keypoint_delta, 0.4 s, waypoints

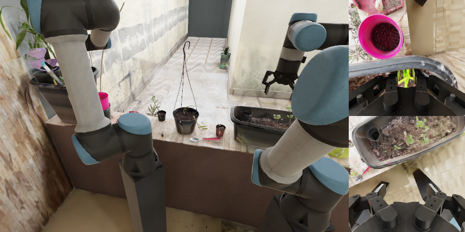R 433 357 703, 0 100 -2, 80 -1 -60, 85. L -556 444 996, -9 100 -4, -35 -7 -93, 30. Camera 712, 0 55 84, 100 0 0

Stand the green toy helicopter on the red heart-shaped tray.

L499505499500500498500501498
